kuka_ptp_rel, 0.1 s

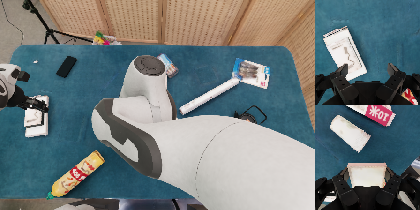R joints 37 2 5 -139 29 142 39, 349 111 168, -14 28 -95, -91 -42 1, 74. L joints 38 2 -7 -143 -10 142 2, 398 463 126, 0 -13 -99, -15 -98 13, 85. Camera 154 -5 853, 37 1 -93, 5 -100 1

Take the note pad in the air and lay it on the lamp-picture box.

R: PTP_REL {A1 0.25, A2 1.25, A3 0.29, A4 1.55, A5 -0.36, A6 -0.04, A7 0.87}
R: GRIP(34.5)
L: PTP_REL {A1 -0.44, A2 -2.76, A3 -0.08, A4 -2.22, A5 -4.97, A6 -0.23, A7 7.88}
L: GRIP(84.8)
